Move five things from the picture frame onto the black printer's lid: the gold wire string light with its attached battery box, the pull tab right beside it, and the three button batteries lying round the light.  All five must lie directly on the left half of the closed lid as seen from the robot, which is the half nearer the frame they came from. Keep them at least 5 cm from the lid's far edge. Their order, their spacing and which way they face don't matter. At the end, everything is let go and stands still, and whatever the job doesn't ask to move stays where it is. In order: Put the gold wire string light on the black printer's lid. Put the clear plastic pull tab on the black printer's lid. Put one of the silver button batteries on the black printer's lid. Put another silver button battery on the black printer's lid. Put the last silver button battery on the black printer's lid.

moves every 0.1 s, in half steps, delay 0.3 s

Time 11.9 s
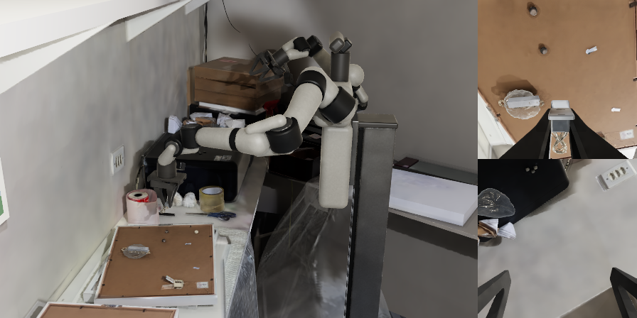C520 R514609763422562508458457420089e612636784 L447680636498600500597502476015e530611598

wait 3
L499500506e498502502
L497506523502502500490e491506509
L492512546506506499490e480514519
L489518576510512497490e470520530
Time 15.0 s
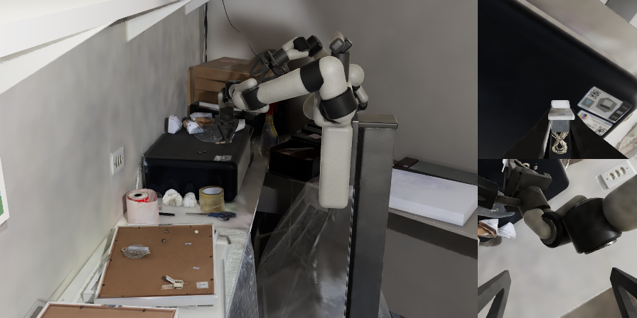C520 R514609763422562508458457420089e612636784 L488675774500600501538501407015e515606687

hold
hold
hold
hold
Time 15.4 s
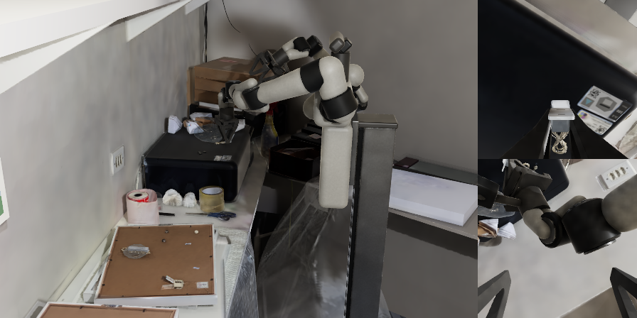C520 R514609763422562508458457420089e612636784 L488675774500600500537500407015e515606687

L500506500
L500512500
L500516498
L502518500
L502518502
L500520502
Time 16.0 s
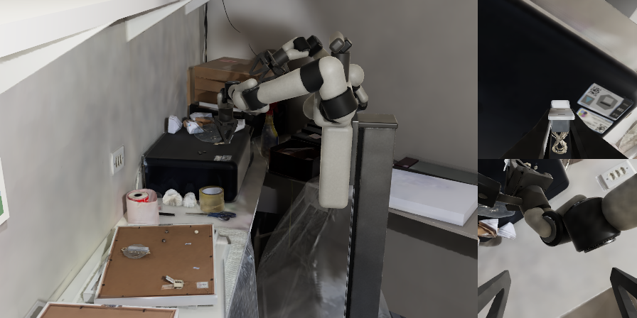C520 R514609763422562508458457420089e612636784 L487675773500600500537500407015e515607687

L502518502e505496505
L505518503e505494505
L503516504
L503512506
